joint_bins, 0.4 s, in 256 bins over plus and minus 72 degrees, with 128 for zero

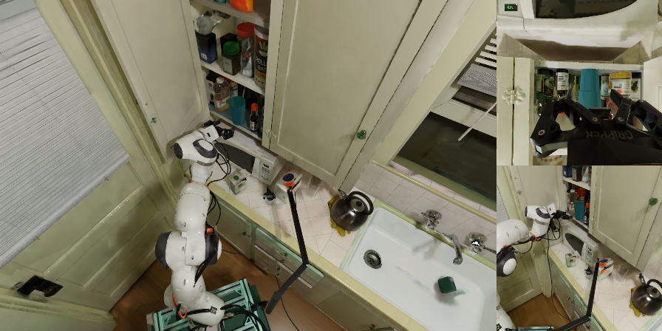R joints -39 8 18 -94 -75 147 81, 700 -359 435, 56 -76 -35, 80 59 -1, 89. Camera -208 -160 1372, 55 -19 -81, -33 -95 0

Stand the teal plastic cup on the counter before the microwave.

127 130 129 130 129 128 127 255
